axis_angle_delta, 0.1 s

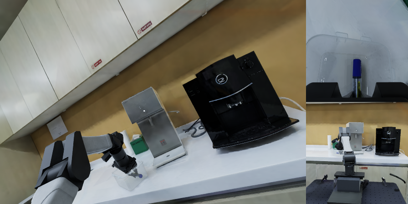R 596 194 22, 49 38 -78, 84 -46 30, 15. Camera 31 -287 293, 93 36 3, 33 -83 -45

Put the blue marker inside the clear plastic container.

position: 0.2 0.0 0.7; rotation: 0.17 -0.96 0.21 0.9; gripper: 0.0
